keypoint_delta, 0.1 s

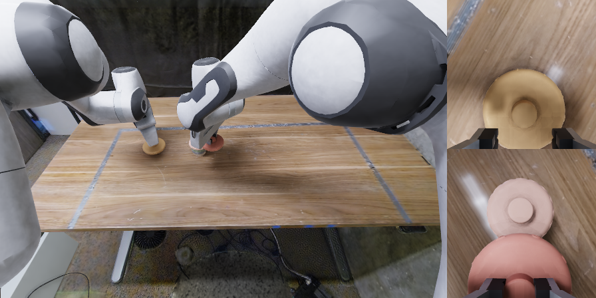R -50 522 559, 0 100 1, 47 -1 88, 21. L -307 570 617, 0 100 -1, 53 -1 -85, 42. Camera 629, -1 72 69, 100 1 0

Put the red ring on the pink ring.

R497487503510500515490501479 L500500500503500496498500504
